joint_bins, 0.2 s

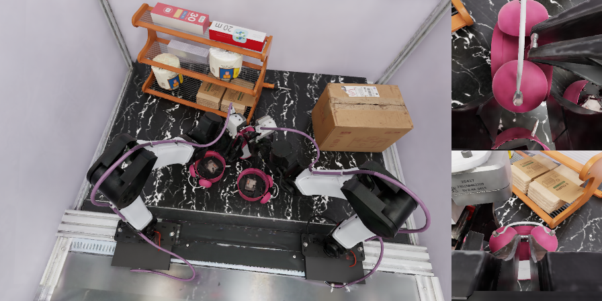R joints 46 95 34 53 12 0, 334 -9 141, 82 55 -14, 56 -83 4, 9. L joints -34 97 46 14 21 2, 314 26 74, 42 -72 -56, -77 -60 20, 57. Camera -114 46 882, 45 2 -89, 7 -100 1

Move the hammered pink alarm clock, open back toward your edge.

128 129 129 129 128 128 0 128 128 128 128 128 128 48
